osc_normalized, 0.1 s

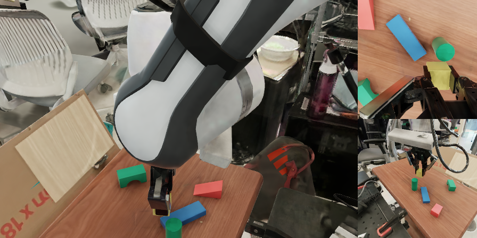R 502 -34 99, 2 0 -100, -37 93 -1, 29. Camera 284 324 574, 38 -72 -58, -89 -46 0

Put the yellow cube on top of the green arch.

[0.072, -0.052, -0.009, 0.000, 0.000, 0.000, 0.99]
